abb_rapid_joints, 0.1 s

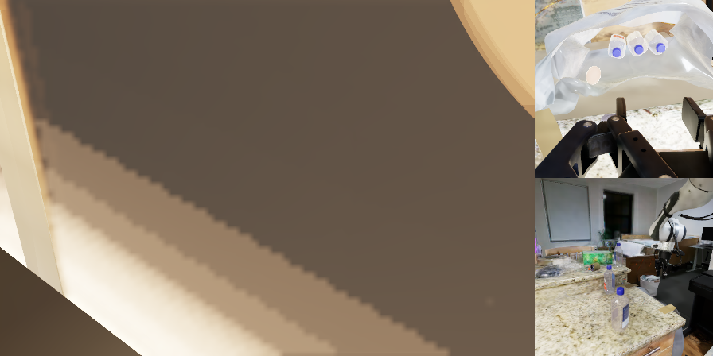R joints 7 10 -33 -125 17 131 -112, 499 -216 113, 2 10 -99, -97 24 1, 54. Camera -228 887 739, 48 -68 -55, -82 -58 0
MoveAbsJ [7.4,10.3,-33.5,-125.2,16.6,131.4,-112.1], vmax, fine, tool0;
g_MoveTo 54.1;

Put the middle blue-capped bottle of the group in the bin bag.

MoveAbsJ [7.4,10.6,-33.4,-125.0,16.7,131.5,-112.2], vmax, fine, tool0;
g_MoveTo 54.7;
